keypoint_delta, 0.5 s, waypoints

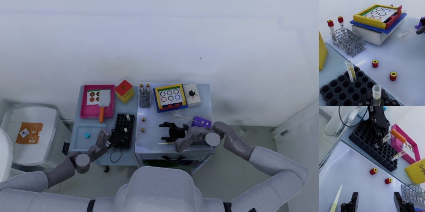R 18 1063 328, -87 46 19, -17 -62 77, 59. L -164 1085 341, 68 34 65, 70 0 -72, 11. Camera 1134, 0 92 40, 100 0 0

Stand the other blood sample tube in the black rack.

R544482529544540472479512410 L500500500492500508508500492
